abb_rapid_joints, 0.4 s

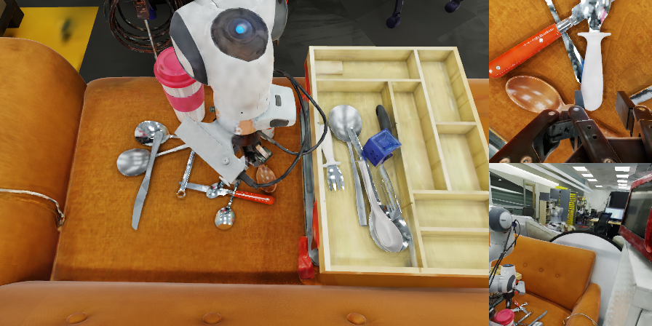R joints -2 77 1 -105 -26 179 -104, 454 31 36, -6 1 -100, -80 -60 4, 37. Camera 776 -18 634, -45 7 -89, 17 99 0
MoveAbsJ [-2.3,77.4,1.0,-105.5,-26.3,179.4,-103.6], vmax, fine, tool0;
g_MoveTo 37.1;

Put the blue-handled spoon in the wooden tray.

MoveAbsJ [-2.2,81.8,0.8,-100.6,-26.3,179.7,-104.1], vmax, fine, tool0;
g_MoveTo 37.4;
